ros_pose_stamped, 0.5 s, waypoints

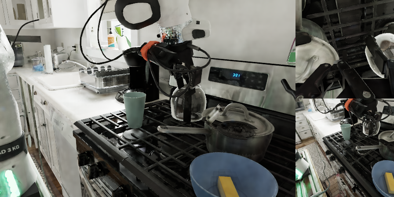R 494 -171 219, 41 11 -91, 11 98 17, 50. Camera -10 -605 379, 60 75 -28, 78 -63 0
pose: {position: {x: 0.4941, y: -0.1710, z: 0.2194}, orientation: {x: 0.071, y: 0.973, z: 0.074, w: 0.205}}
gripper: {position: 0.0496}

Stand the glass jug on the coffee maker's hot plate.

pose: {position: {x: 0.5588, y: -0.1251, z: 0.2120}, orientation: {x: -0.202, y: 0.954, z: 0.076, w: 0.209}}
gripper: {position: 0.0494}
